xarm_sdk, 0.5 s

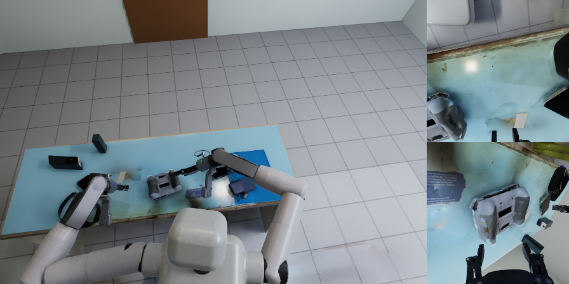R 404 151 118, -1 71 -71, -39 65 65, 63. L 317 418 106, 34 2 -94, -5 100 0, 26. Camera -99 -23 1244, 53 2 -85, 8 -100 2
right.set_servo_cartesian([403.9, 150.6, 117.9, 137.2, 15.8, -162.8])
right.set_gripper_position(758)
left.set_servo_cartesian([316.5, 418.3, 105.5, 179.8, 20.2, -177.4])
left.set_gripper_position(316)

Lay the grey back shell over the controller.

finish()
